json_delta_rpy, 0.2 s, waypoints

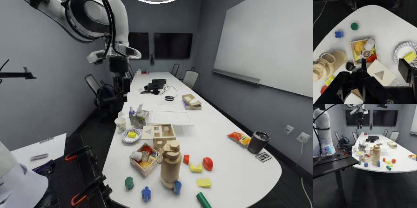R 390 -12 418, -15 -10 -98, 8 99 -11, 58. Camera 221 -412 597, 62 64 -45, 72 -70 -1

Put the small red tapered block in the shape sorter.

{"arm": {"position": {"x": 33.8, "y": -26.0, "z": -20.0}, "rotation": {"roll": 0.4, "pitch": 1.0, "yaw": 3.0}}}
